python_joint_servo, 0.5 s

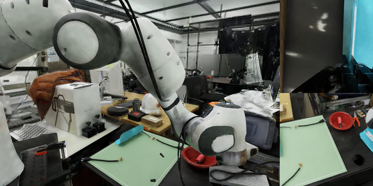R joints -37 69 7 -76 -21 151 -47, 625 -380 68, 7 -12 -99, -48 87 -14, 8. Camera 146 -540 552, 55 80 -23, 82 -57 -2
arm.servo_j([-0.644, 1.204, 0.126, -1.319, -0.363, 2.631, -0.822])
arm.gripper.move(0.008)

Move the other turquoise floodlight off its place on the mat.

arm.servo_j([-0.646, 1.092, 0.132, -1.430, -0.364, 2.628, -0.807])
arm.gripper.move(0.038)
